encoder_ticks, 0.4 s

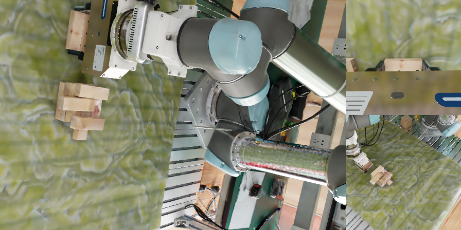R joints -23 -73 99 -118 -90 -21, 574 -116 16, -1 0 -100, -1 -100 0, 74. Camera 1069 -63 640, -80 10 -59, -59 -17 79
1790,1220,3172,709,1028,1805,74

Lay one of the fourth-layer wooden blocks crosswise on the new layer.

1790,1218,3172,711,1028,1805,90
